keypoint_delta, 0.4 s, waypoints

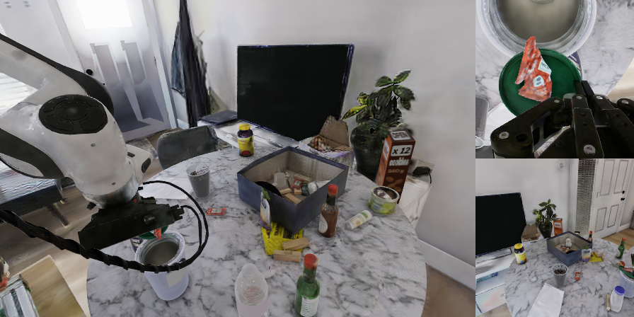R -281 380 405, -21 91 37, -90 -2 -44, 4. Camera 572, -4 48 88, 100 8 0

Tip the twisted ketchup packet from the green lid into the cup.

R520519460461438571470439574
